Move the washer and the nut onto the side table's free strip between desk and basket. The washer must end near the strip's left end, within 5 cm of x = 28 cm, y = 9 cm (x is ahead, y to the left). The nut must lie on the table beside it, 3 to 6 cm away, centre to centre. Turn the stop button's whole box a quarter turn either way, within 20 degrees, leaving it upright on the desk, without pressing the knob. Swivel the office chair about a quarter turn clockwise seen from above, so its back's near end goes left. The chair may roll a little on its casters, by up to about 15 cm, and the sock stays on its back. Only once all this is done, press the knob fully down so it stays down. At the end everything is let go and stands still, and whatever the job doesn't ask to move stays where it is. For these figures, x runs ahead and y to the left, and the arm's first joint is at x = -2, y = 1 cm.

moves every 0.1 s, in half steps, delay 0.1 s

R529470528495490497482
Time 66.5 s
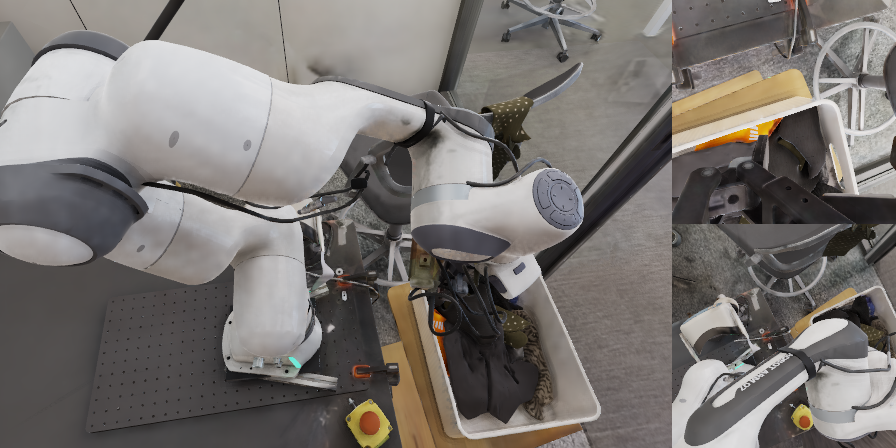C556 R550666344487595528515474595088e446562319

R559438557486478493482
R587410581481470493484
R601396595476466494494
R607394596475466495500
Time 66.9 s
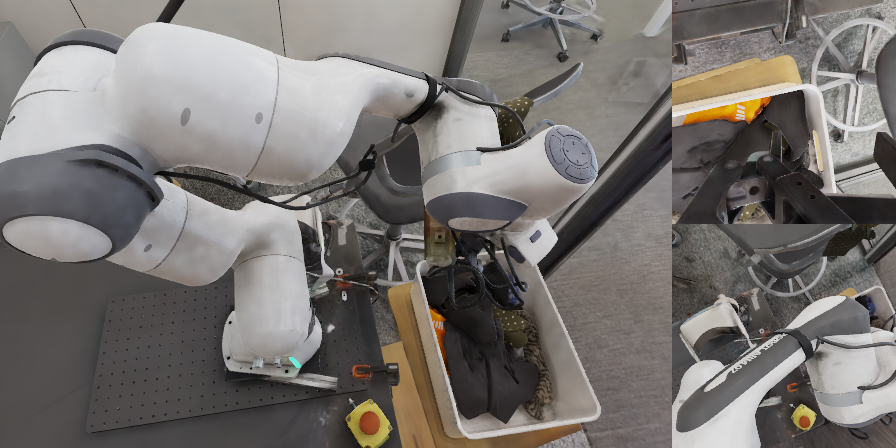C556 R557658351489597522504478597070e449561319

R610398593473466496500
R611404595475466498500
R612408599476466497500
R612416607479468497500
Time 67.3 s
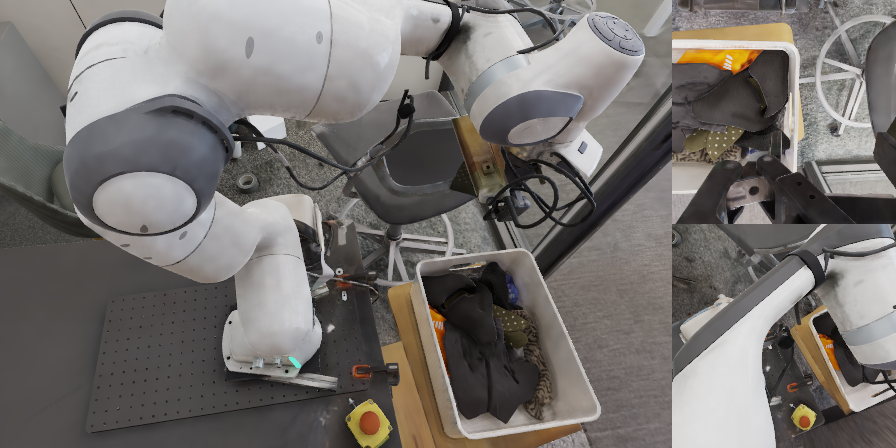C556 R569644364492599511487488598070e461557322

R612422614482468497500
R609432623485470497500
R608440628487472498500
R606450635490472498500
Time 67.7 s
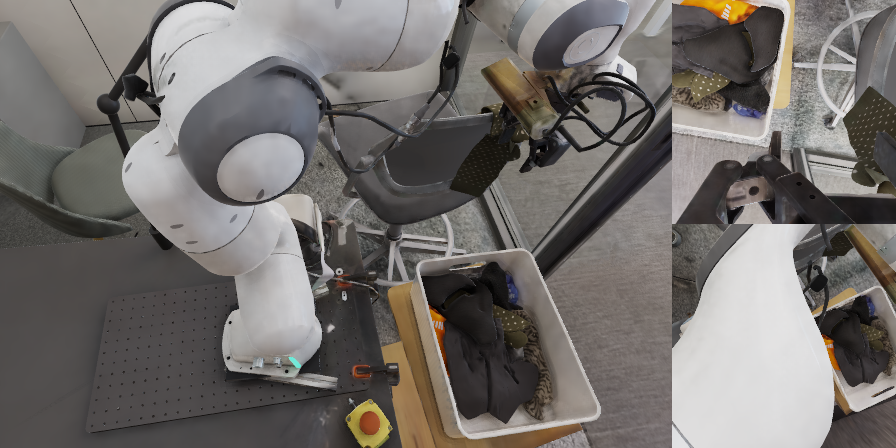C556 R583633381496600502469496595070e478556328

R604458642494474500500
R603466646497474500500
R602470649497476500500
R602474649499476498500
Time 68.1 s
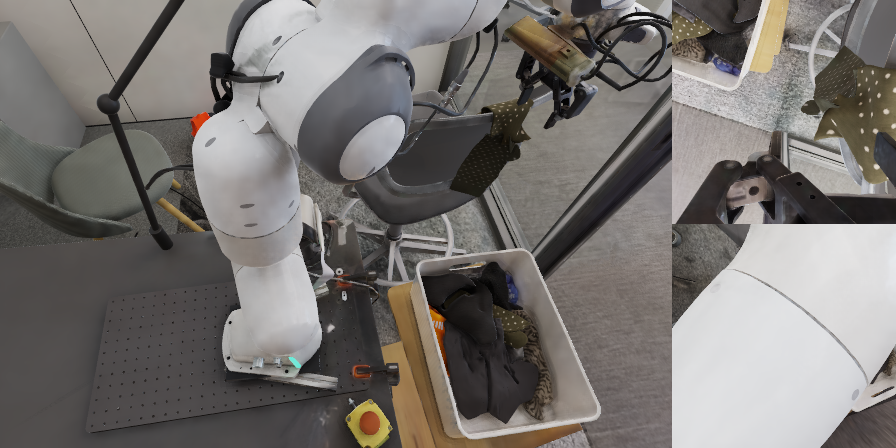C556 R596627402498600500455499589070e497559336

R602474652499474498500
R578480607500482500500
R556486563500490500500
R535490523
